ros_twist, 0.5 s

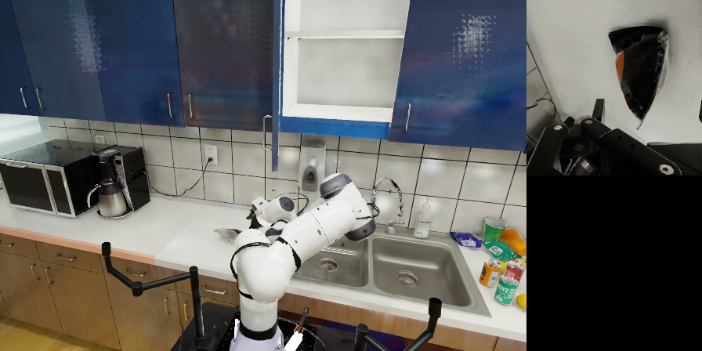R 557 234 294, 38 65 -65, -80 -12 -59, 87. Camera -700 -216 1102, 89 26 -37, 28 -96 0

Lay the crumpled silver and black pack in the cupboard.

twist: {linear: {x: 0.006, y: 0.022, z: -0.012}, angular: {x: 0.03, y: -0.05, z: 0.03}}
gripper: {position: 0.087}
